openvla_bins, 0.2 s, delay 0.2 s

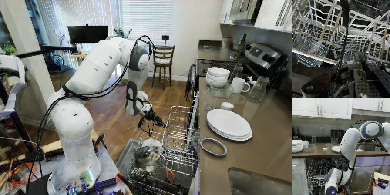R 138 210 1028, 80 60 4, 10 -20 97, 1. Camera 484, 2 -88 -48

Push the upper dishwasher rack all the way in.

148 132 122 128 128 128 0
